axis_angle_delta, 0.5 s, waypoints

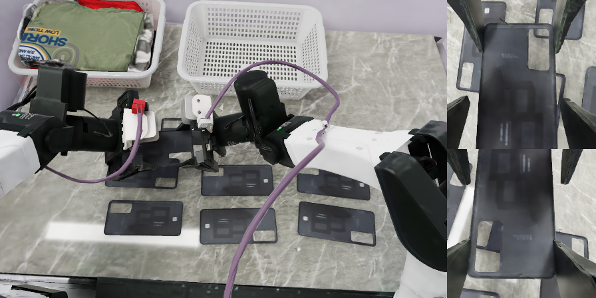R 319 92 110, -8 96 -28, 97 13 19, 76. L 309 154 133, 24 -78 -58, -97 -14 -22, 86. Camera 9 12 702, 46 0 -89, 1 -100 0

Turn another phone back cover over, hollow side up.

right position: 0.0 0.0 0.0; rotation: 0.78 -0.25 0.58 0.1; gripper: 6.3
left position: 0.0 -0.1 -1.6; rotation: 0.09 1.00 0.00 3.1; gripper: 8.6
